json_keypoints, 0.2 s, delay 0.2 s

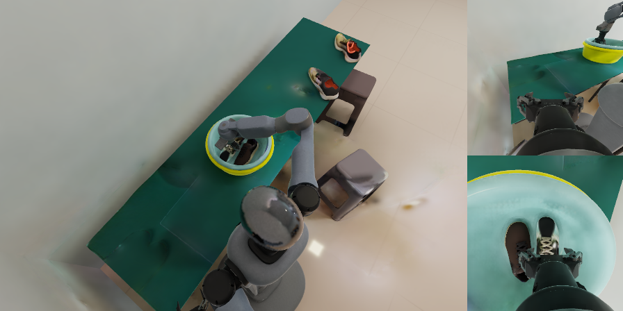R 539 -342 69, 16 -22 -96, 98 16 13, 98. L 92 334 124, 78 -21 -59, -27 -96 -1, 103. Camera -35 185 1388, 34 -33 -88, -69 -72 0
{"right": {"points": [519.6, -316.0, 184.7, 481.2, -351.8, 61.7, 596.5, -332.4, 76.5]}, "left": {"points": [-1.5, 359.7, 195.0, 75.0, 274.8, 123.5, 108.2, 393.4, 124.2]}}

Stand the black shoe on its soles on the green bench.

{"right": {"points": [520.6, -319.3, 167.9, 481.9, -355.2, 45.3, 596.2, -335.9, 59.2]}, "left": {"points": [-1.8, 359.7, 194.8, 74.8, 274.7, 123.3, 108.0, 393.4, 124.1]}}
